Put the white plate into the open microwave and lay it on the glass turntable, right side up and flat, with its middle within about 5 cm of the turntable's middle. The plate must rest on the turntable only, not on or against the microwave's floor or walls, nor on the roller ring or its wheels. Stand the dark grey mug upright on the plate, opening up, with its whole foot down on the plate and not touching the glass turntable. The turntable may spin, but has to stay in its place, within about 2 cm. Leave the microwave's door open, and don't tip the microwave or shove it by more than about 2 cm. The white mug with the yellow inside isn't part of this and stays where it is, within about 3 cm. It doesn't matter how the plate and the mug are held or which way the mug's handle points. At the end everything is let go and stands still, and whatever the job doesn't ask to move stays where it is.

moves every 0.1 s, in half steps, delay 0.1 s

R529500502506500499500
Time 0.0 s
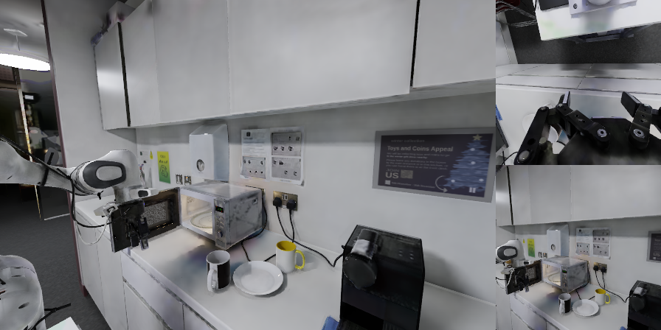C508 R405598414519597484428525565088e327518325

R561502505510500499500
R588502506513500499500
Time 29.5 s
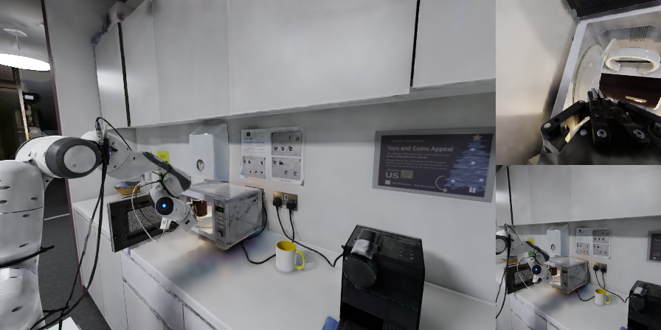C508 R431609513513551585510414550003e374512385

R546548555492502497497
R543550548493500496497
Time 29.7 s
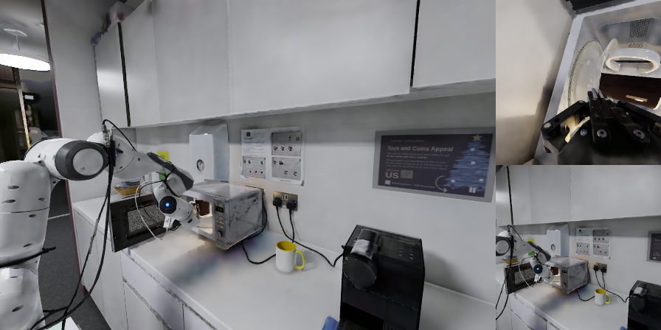C508 R433609516514551585510414550003e377514387

R536556541492500497497
R531556534493500496497
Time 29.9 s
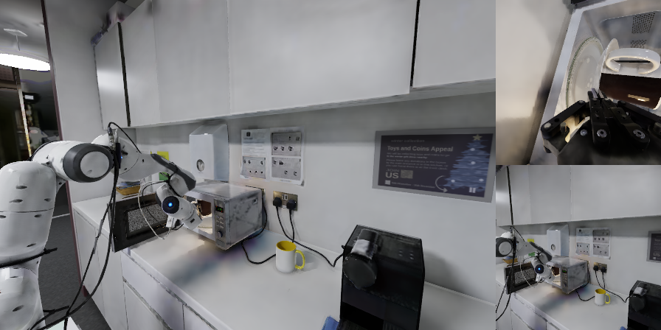C508 R435611519514551585511414550003e379516390

R525556528493498496497
R522550521493498496497
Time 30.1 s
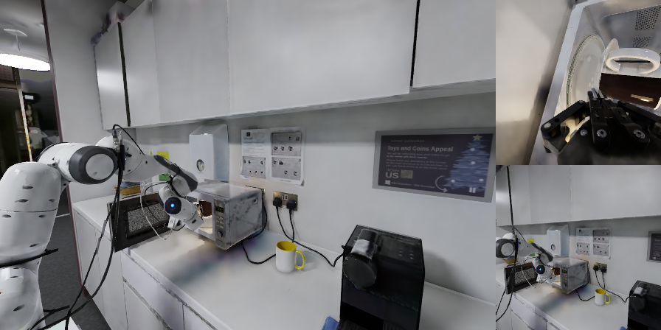C508 R436612521514551585512414550003e380517392

R521548520494498494497
R522546518494498494497
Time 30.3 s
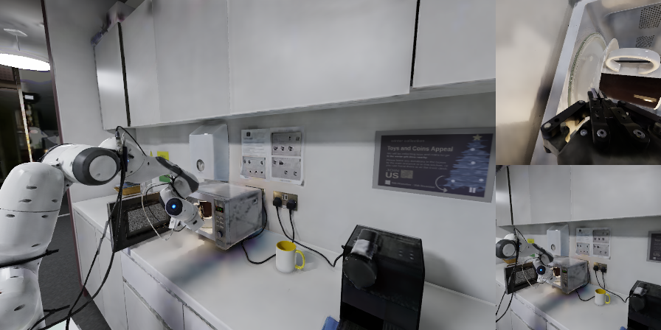C508 R437614521514551585512414550003e381518393

R519546519494498494497
R519548519494498494497
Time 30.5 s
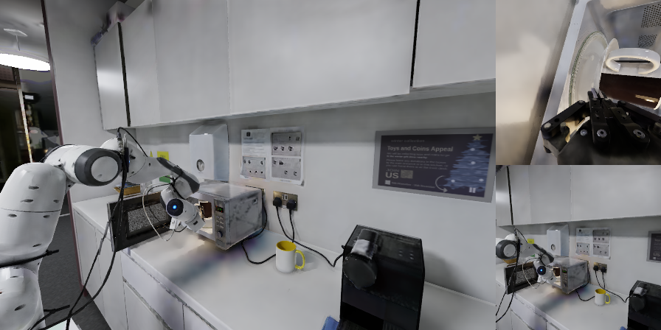C508 R437615522514552584511414550003e382519394

R517544518496498495497
R515540514496498495497
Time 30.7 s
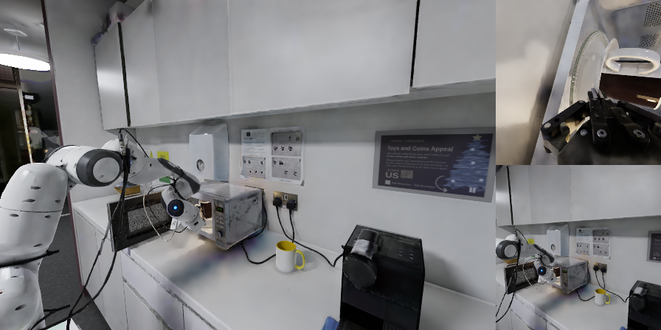C508 R438616522514552584511414551003e382519394

R514536511496498495497
R514532511496498495497
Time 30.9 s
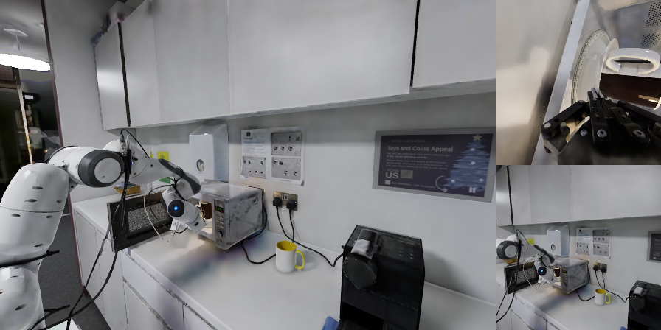C508 R438617523514552584511415551003e383520395

R511530512496498495497
R511530512496498495497
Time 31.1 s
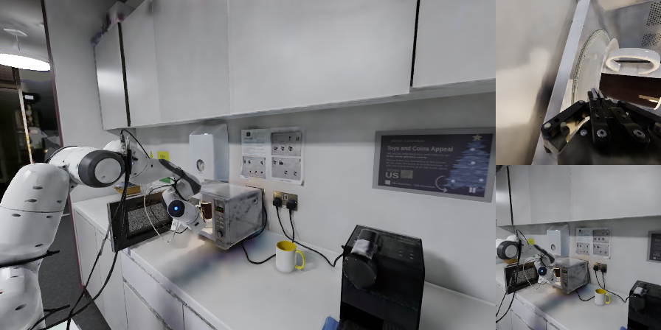C508 R438617523514552584511415551003e383520395

R510530511
R507524507
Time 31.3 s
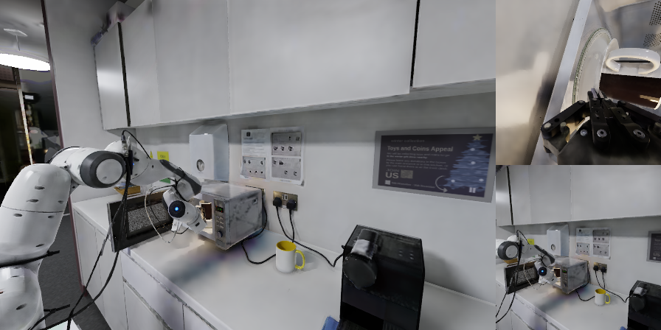C508 R439618523514552584510415551003e383521396

R507514504
R504502500
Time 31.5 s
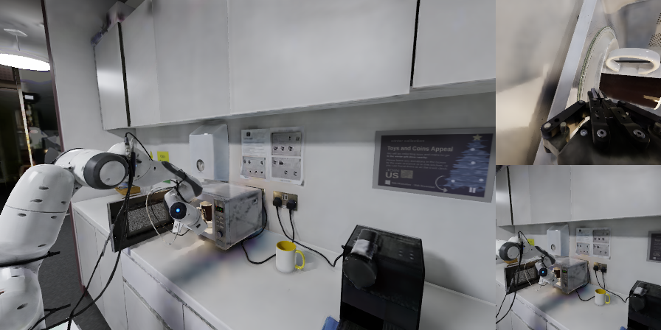C508 R439621524514553584509415552003e384522397

R501496498
R498496496
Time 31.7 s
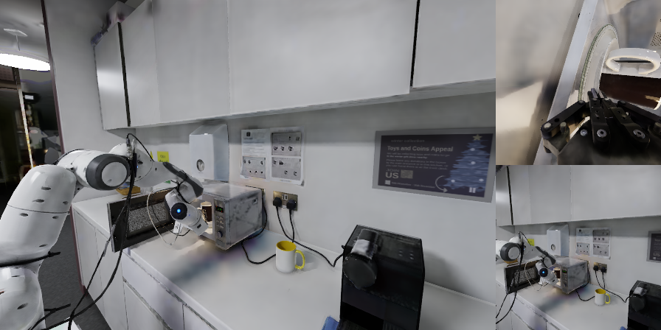C508 R440621525514553584509415552003e385523398

R496496495
R496496495
